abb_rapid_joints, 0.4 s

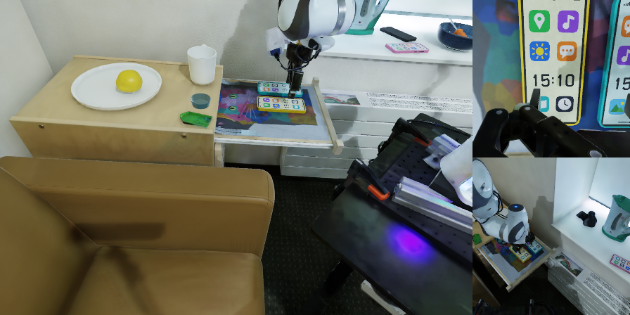R joints 9 37 -12 -128 24 165 112, 522 -59 8, 2 0 -100, 67 -74 1, 89. Camera 99 624 490, 47 -51 -72, -69 -72 6
MoveAbsJ [8.6,36.8,-11.9,-127.8,24.0,164.7,112.3], vmax, fine, tool0;
g_MoveTo 88.7;

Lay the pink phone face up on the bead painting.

MoveAbsJ [4.1,31.9,-14.1,-131.5,22.4,161.5,105.4], vmax, fine, tool0;
g_MoveTo 88.8;
